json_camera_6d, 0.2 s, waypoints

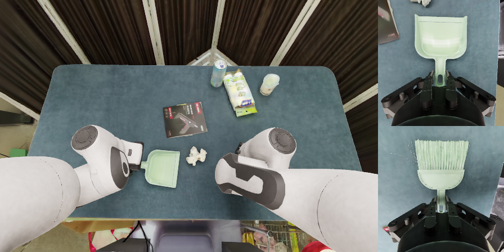R 178 147 787, -13 34 93, -15 92 -36, 21. L -213 148 798, 13 37 92, -7 93 -36, 29. Camera 838, 0 -37 -93
{"right": {"position": [0.178, 0.147, 0.787], "rotation": [0.979, 0.193, 0.070, -0.155, 0.919, -0.363], "gripper": 0.021}, "left": {"position": [-0.213, 0.148, 0.798], "rotation": [0.989, 0.014, -0.145, -0.067, 0.929, -0.364], "gripper": 0.029}}

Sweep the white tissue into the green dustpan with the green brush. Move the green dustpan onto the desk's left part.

{"right": {"position": [0.161, 0.135, 0.761], "rotation": [0.943, 0.228, 0.241, -0.129, 0.921, -0.367], "gripper": 0.000}, "left": {"position": [-0.212, 0.145, 0.791], "rotation": [0.991, 0.000, -0.132, -0.050, 0.927, -0.372], "gripper": 0.000}}
